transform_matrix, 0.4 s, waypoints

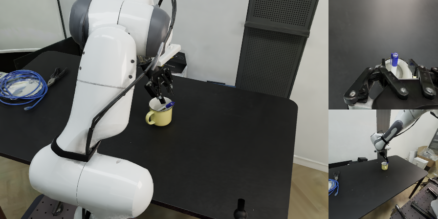R 611 31 126, -13 -49 -86, -97 24 0, 56. Camera -364 -272 922, 73 24 -64, 31 -95 0
matrix: -0.207 -0.970 -0.126 0.611 -0.839 0.242 -0.487 0.031 0.503 0.004 -0.864 0.126; gripper: 0.056

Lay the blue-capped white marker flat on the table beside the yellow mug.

matrix: -0.175 -0.979 -0.101 0.604 -0.854 0.202 -0.479 0.015 0.489 0.003 -0.872 0.106; gripper: 0.042
